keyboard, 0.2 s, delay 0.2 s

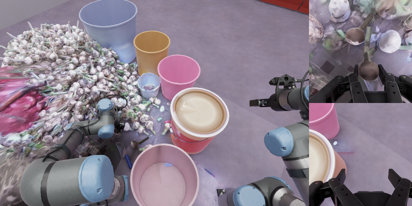R 493 647 442, 2 87 50, 100 -1 -2, 87. L -262 1006 478, -1 100 0, 100 1 8, 43. Camera 1083, -1 82 57, 100 1 0

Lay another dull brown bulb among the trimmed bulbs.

L> a1 f11 x40
